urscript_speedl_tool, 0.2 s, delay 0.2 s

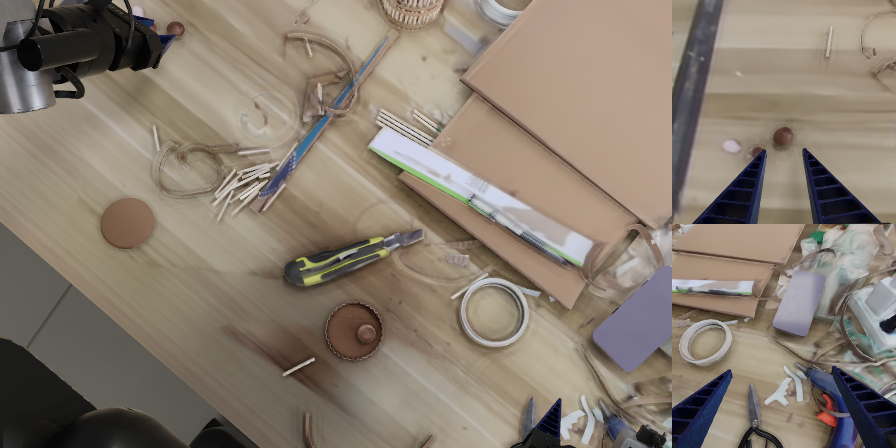R 312 908 -21, 32 62 72, 91 0 -41, 103. L -253 976 526, 40 74 55, 81 0 -59, 39. Camera 1023, 0 97 24, 100 0 0

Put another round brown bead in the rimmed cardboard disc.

speedl(in_tool([0.000, 0.000, 0.000, 0.00, 0.00, 0.00]), a=5) # right
rq_move(0) # right
speedl(in_tool([0.020, 0.002, 0.056, -0.04, -0.51, -0.01]), a=5) # left
rq_move(162) # left
